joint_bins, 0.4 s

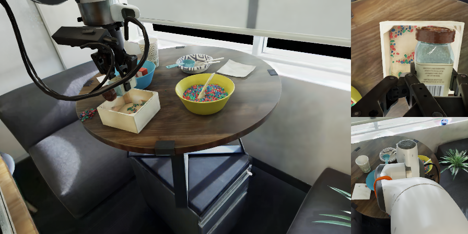R joints -4 -7 -5 -136 -1 130 -27, 475 -76 112, -1 1 -100, -32 95 1, 42. Camera 235 -583 379, 52 62 -60, 71 -70 -10

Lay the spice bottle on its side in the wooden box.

128 128 128 127 128 129 129 6
